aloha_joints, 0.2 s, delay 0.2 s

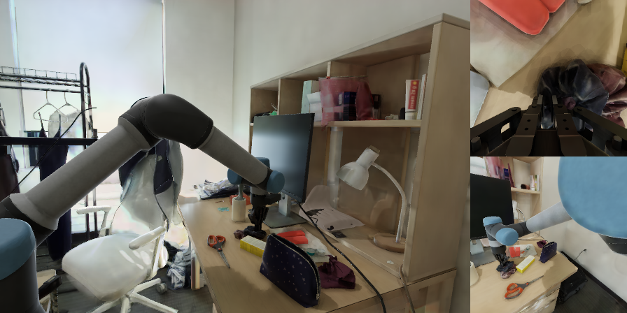R joints -172 -39 70 -121 -90 79, 740 245 25, 0 0 -100, -94 -34 0, 8. Camera 155 -498 451, 52 84 -13, 85 -52 2
[-2.996, -0.674, 1.215, -2.108, -1.570, 1.371, 0.10]

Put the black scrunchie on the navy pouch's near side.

[-2.996, -0.700, 1.209, -2.076, -1.570, 1.371, 0.00]
